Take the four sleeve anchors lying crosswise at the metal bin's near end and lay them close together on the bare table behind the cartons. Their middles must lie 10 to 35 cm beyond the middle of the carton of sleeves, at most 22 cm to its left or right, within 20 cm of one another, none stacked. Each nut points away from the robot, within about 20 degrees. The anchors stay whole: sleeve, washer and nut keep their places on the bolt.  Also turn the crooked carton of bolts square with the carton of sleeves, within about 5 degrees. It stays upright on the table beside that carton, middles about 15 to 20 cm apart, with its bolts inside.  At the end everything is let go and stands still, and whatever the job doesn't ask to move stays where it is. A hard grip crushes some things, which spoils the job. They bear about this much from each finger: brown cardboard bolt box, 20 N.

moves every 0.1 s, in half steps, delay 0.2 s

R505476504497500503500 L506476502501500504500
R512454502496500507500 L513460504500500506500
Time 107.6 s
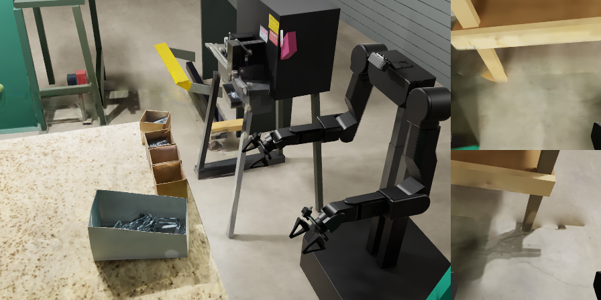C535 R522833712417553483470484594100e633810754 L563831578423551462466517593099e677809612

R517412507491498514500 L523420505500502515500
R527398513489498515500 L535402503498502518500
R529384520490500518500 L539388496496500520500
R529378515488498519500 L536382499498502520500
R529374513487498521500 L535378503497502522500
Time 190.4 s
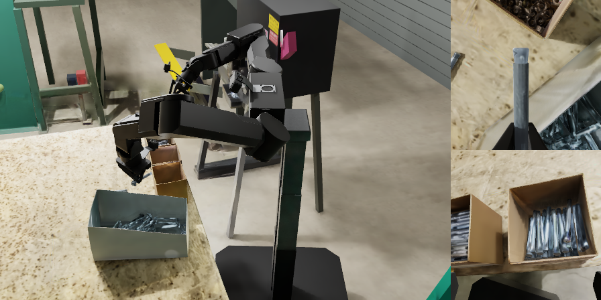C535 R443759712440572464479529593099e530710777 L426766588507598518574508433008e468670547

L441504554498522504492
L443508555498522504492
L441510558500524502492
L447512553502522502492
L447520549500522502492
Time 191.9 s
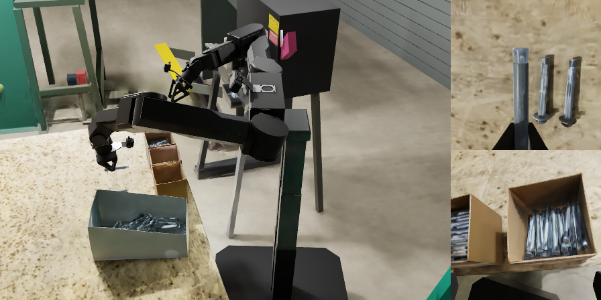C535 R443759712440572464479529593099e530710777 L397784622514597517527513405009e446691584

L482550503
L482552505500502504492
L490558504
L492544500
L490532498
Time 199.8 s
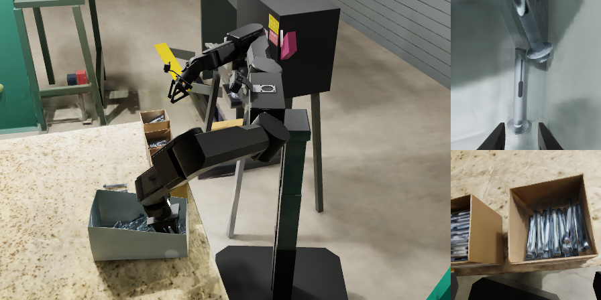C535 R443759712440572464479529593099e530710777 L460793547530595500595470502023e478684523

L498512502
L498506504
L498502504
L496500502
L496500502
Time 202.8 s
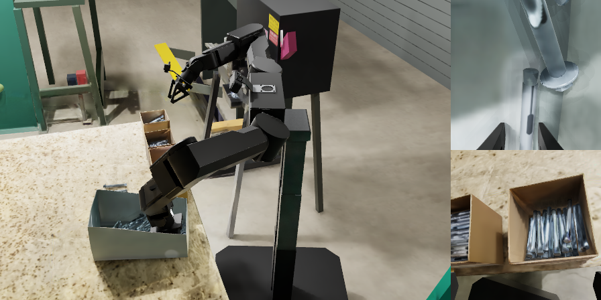C535 R443759712440572464479529593099e530710777 L461802548530595500595470501018e474691523

L500506502500500500488
L494484500500500498492
L488462500500502498492
L472432499498500502492
L460408501
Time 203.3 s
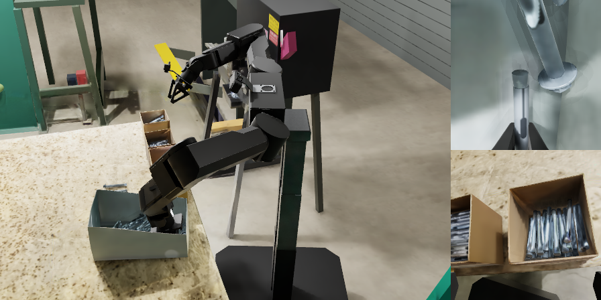C535 R443759712440572464479529593099e530710777 L462801548532595501595468500009e475689523

L458410499498502506492
L466422499
L480454497
L486480496
L496494498
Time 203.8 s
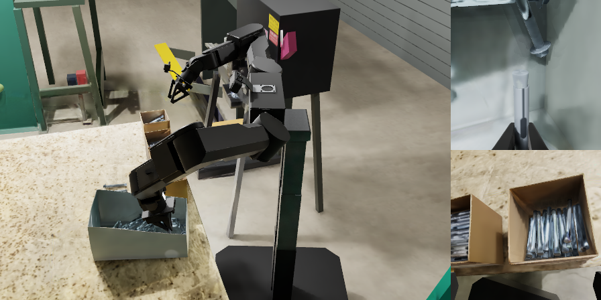C535 R443759712440572464479529593099e530710777 L456784548530595501595470500009e479680525

L498494500
L498494500
L498494500
L496494502
L496494502
L498496500
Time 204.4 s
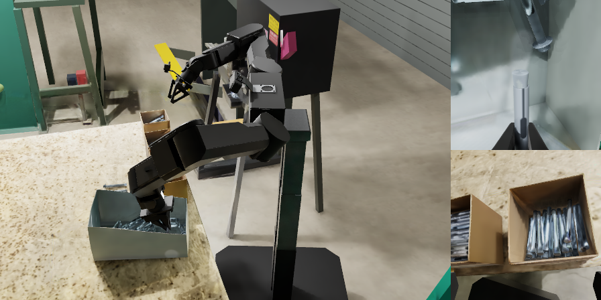C535 R443759712440572464479529593099e530710777 L456784548530595501595470501009e479679526

hold
hold
hold
L492490508500502506492
L488478514500506514492
L485464526503512524492
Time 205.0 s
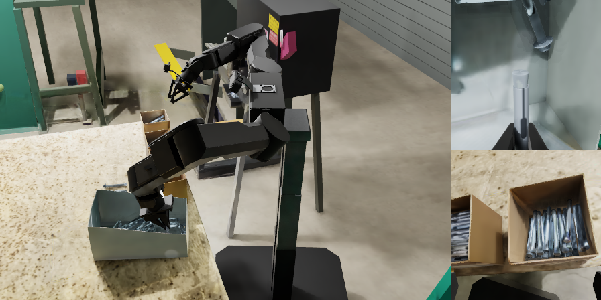C535 R443759712440572464479529593099e530710777 L455783547529596500596471501009e480677526

L489456538505516530492
L489458544507518532492
L489462546507518532492
L483468552507522526492
L479470559507526522492
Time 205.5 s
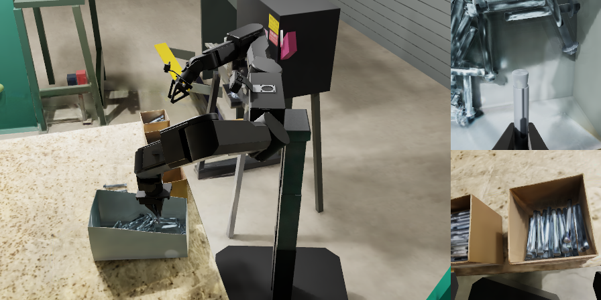C535 R443759712440572464479529593099e530710777 L447772554503600499600497492009e487672525

L472482563504528512492
L470490567500532504492
L467498559498528500492
L463508553498524498492
L455508553500526500492
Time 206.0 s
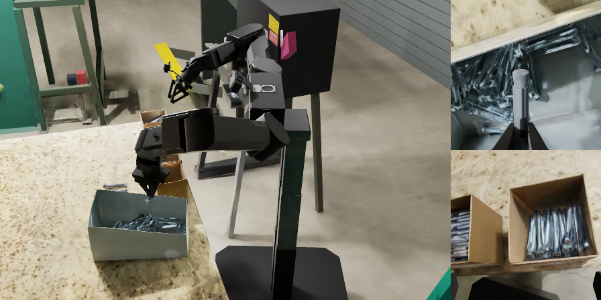C535 R443759712440572464479529593099e530710777 L440766569493600503595508469009e485669529

L457506557500526502492
L457506555500524502492
L457506557500526500492
L455508559500524500492
L455508559500524502492
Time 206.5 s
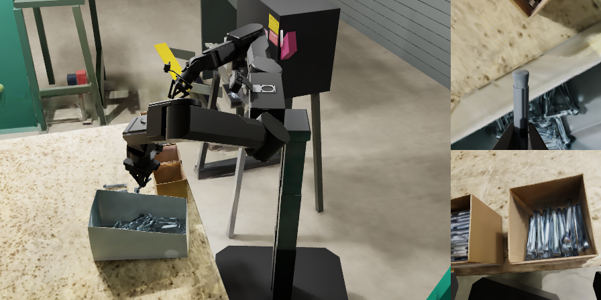C535 R443759712440572464479529593099e530710777 L430766582494600505586508449009e473669541

L455508559500526502492
L459508557500524500492
L458506561502524500492
L454506561502526500492
L458508561502522500492
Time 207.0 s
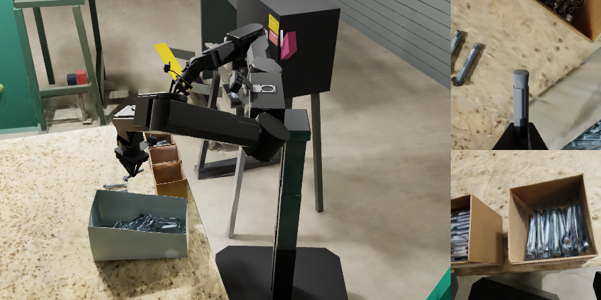C535 R443759712440572464479529593099e530710777 L420766596494600505572507431009e463672553

L458512563502522500492
L458516561500526500492
L463516557502522500492
L467524555502524500492
L463532555502528500492
